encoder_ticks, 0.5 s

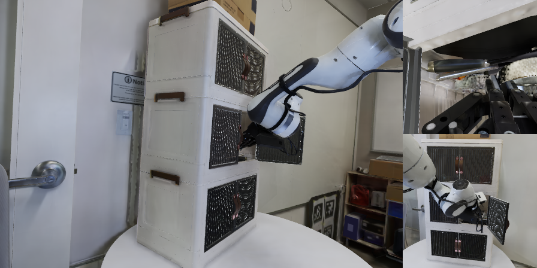R joints -17 43 12 -87 23 177 -26, 867 -128 363, 75 0 -66, 9 99 10, 8. Camera 154 571 440, 82 -57 -2, -57 -82 6
1857,2535,2189,1056,2306,4066,1753,8

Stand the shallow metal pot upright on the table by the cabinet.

1781,2449,2242,949,2310,4044,1678,0
